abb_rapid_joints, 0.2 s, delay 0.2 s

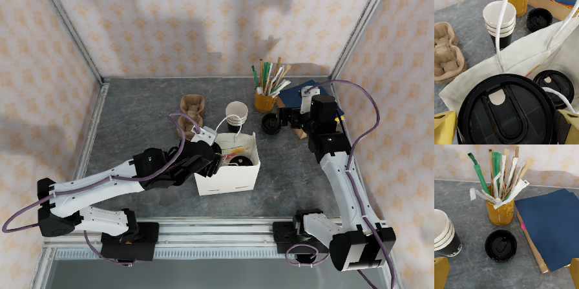R joints 5 60 58 -29 0 0, 347 -274 278, 85 8 -52, 9 -100 0, 92. L joints -67 72 73 -50 -31 -27, 193 23 274, 68 -35 -64, -48 -87 -3, 72. Camera -176 -15 970, 49 1 -87, 0 -100 -1
T_ROB_R: MoveAbsJ [4.7,60.5,58.5,-28.6,-0.2,0.1], vmax, fine, tool0;
T_ROB_R: g_MoveTo 92.1;
T_ROB_L: MoveAbsJ [-66.9,72.2,73.5,-49.7,-31.3,-27.0], vmax, fine, tool0;
T_ROB_L: g_MoveTo 72.1;

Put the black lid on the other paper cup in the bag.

T_ROB_R: g_MoveTo 92.8;
T_ROB_L: MoveAbsJ [-66.7,72.3,73.7,-47.1,-30.7,-26.6], vmax, fine, tool0;
T_ROB_L: g_MoveTo 67.3;
